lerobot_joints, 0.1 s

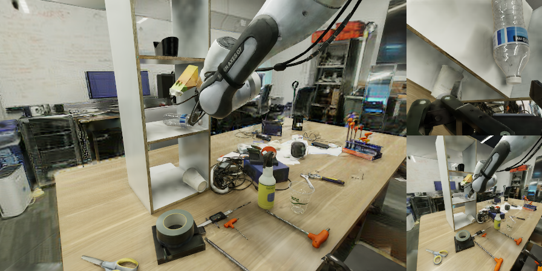R joints 49 15 -50 -122 -6 177 154, 730 11 391, 70 -12 -70, 40 -74 53, 80. Camera 78 430 551, 78 -55 -29, -57 -82 -1
{"j1.pos": 49.4, "j2.pos": 15.0, "j3.pos": -49.9, "j4.pos": -121.8, "j5.pos": -6.3, "j6.pos": 176.8, "j7.pos": 153.9, "grip.pos": 100}

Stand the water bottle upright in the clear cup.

{"j1.pos": 47.2, "j2.pos": 15.9, "j3.pos": -47.7, "j4.pos": -120.1, "j5.pos": -5.1, "j6.pos": 175.5, "j7.pos": 152.9, "grip.pos": 100}
